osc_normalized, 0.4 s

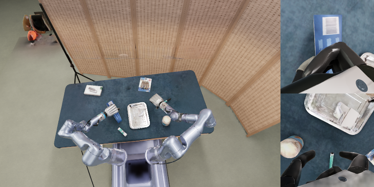R 417 -169 181, 5 3 -100, 84 54 6, 49, tips 15 91 119, 6 130 142, -6 83 88, -24 75 84, -40 78 72. L 430 195 84, 43 4 -90, 46 -87 18, 48, tips -17 89 122, -6 128 144, 6 79 94, 21 77 76, 36 81 62. Camera -162 -35 1337, 52 -1 -85, -5 -100 -2

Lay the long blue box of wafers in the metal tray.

[-0.182, -0.207, -0.156, -0.014, 0.021, 0.260, -0.36, -0.001, -0.027, 0.033, 0.004, 0.047, 0.003, 0.000, 0.000, 0.000, 0.000, 0.000, 0.000, 0.000, 0.000, 0.000, -0.042, -0.364, 0.043, -0.007, -0.010, -0.310, 0.24, 0.000, 0.000, 0.000, 0.000, 0.000, 0.000, 0.000, 0.000, 0.000, 0.000, 0.000, 0.000, 0.000, 0.000, 0.000]
